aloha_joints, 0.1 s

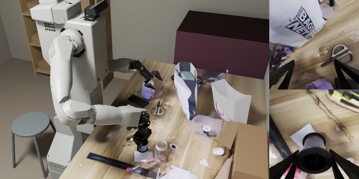R joints -57 -56 89 97 36 27 64, 504 -256 88, 0 0 -100, 26 97 0, 67. L joints -24 10 1 -128 -33 47 26, 452 257 193, 79 3 -62, -30 -85 -43, 90. Camera 884 -1454 1347, -28 78 -56, 94 34 0
[-0.425, 0.176, 0.017, -2.239, -0.571, 0.818, 0.460, 1.00, -0.994, -0.976, 1.552, 1.697, 0.623, 0.464, 1.109, 0.75]

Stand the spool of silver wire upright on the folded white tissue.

[-0.431, 0.174, 0.018, -2.241, -0.570, 0.814, 0.458, 0.99, -0.995, -0.983, 1.554, 1.679, 0.640, 0.499, 1.087, 0.63]
